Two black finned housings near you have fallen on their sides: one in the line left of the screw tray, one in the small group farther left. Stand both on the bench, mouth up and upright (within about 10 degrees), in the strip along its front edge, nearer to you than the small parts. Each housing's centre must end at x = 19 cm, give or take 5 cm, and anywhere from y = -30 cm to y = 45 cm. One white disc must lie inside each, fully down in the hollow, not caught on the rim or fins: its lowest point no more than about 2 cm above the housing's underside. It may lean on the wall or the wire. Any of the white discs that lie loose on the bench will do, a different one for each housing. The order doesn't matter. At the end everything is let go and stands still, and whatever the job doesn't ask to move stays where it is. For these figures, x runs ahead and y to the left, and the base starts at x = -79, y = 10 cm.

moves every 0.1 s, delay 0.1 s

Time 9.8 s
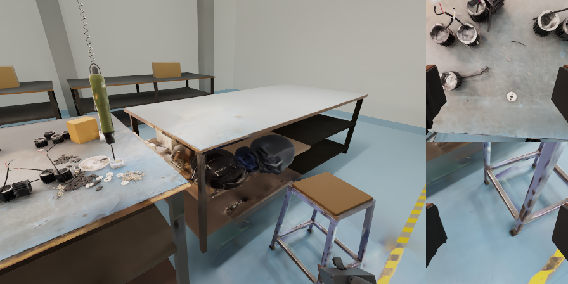C523 R620694383503564577600500497072e619653249 L318555341469590531579506561072e305546282 E500524

B515499478
B515499478
B515499478
B515498478
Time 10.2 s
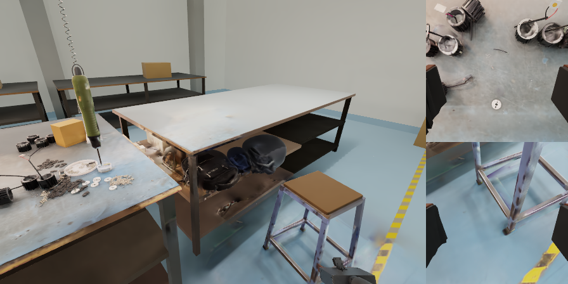C524 R621699385502564577600500498072e621658251 L320559340469590531579506562072e307551281 E500524

B515498478
B516498478
B516499478
B516499478
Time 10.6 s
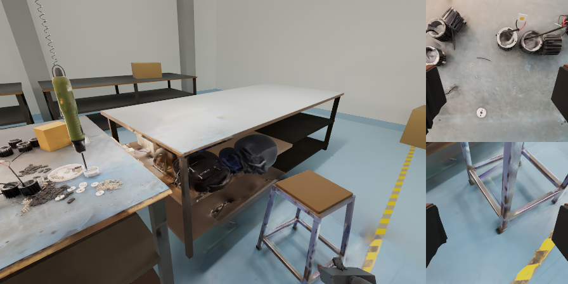C523 R621694383504564577600500495072e618653249 L319554345470590531580506560072e305546286 E500524

B515499478
B511499483
B507500489
B504500493
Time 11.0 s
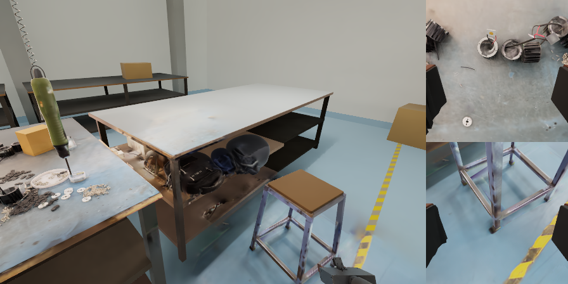C524 R619698385501564577600500499072e621657251 L319558336469590530578506563072e307550276 E500524

hold
hold
hold
hold
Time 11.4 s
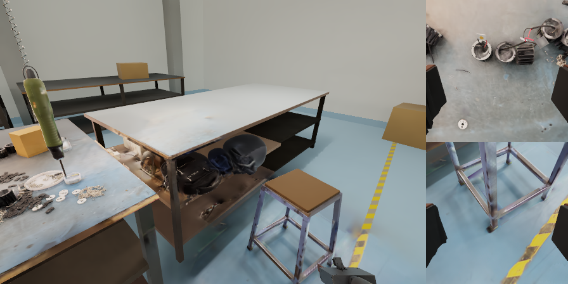C524 R618698385500564577600500500072e621657252 L318558334468590530577506563072e306550275 E502525

hold
E743535
E743535
E702515
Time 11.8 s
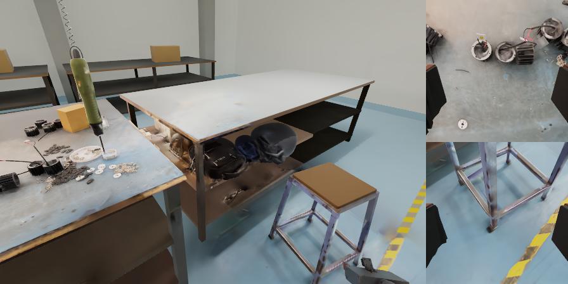C528 R639696367512564576599500485072e622655234 L335557361473590535586506551072e315548304 E523530

E632501
E561501
E514501
hold
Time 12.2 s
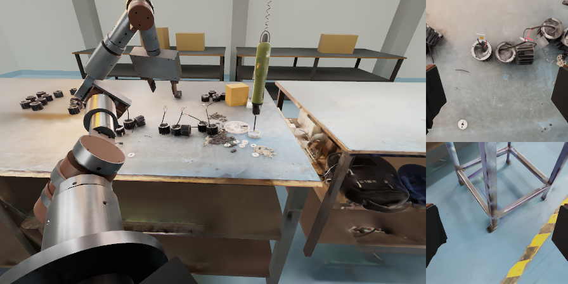C531 R693696246558564551566500425072e595654155 L456556436502590544599506484072e404547406 E548531

hold
L500500502499498499500e499499499
L498498508499492495500e500500500
L495497515498484491500e501503501
L492498522496477488500e502505501
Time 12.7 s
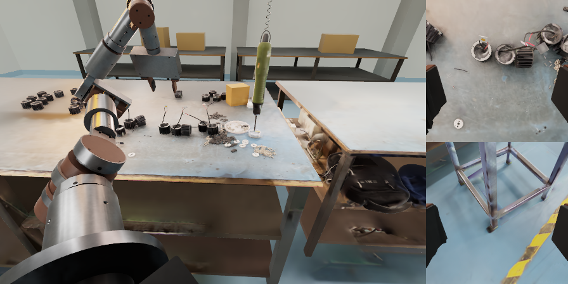C531 R693696245558564550566500425072e595654155 L455555441503591542600496502072e405548406 E549531

L488498528495471485500e502506501
L483500532494466482500e502508502
L477504534493461481500e502510502
L472510535491457481500e503510502
